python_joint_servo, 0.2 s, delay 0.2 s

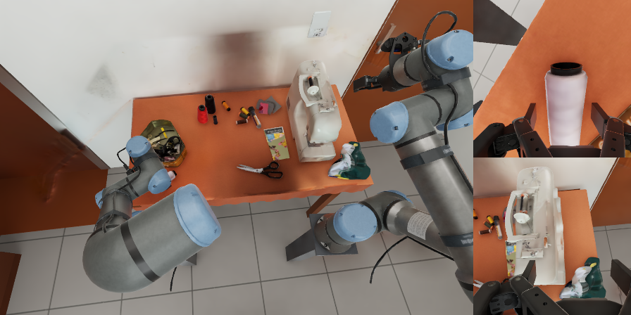R joints -71 -54 -113 -76 82 16, 377 -403 428, 48 1 -88, 1 -100 -1, 88. L joints -58 -67 -159 -45 90 -97, 248 347 26, 0 0 -100, 78 62 0, 68. Camera -166 40 1037, 45 -2 -89, -4 -100 0
right.servo_j([-1.245, -0.945, -1.969, -1.321, 1.428, 0.271])
right.gripper.move(0.088)
left.servo_j([-1.009, -1.167, -2.768, -0.783, 1.571, -1.694])
left.gripper.move(0.068)

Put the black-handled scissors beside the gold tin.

left.servo_j([-1.017, -1.018, -2.690, -1.010, 1.572, -1.699])
left.gripper.move(0.066)
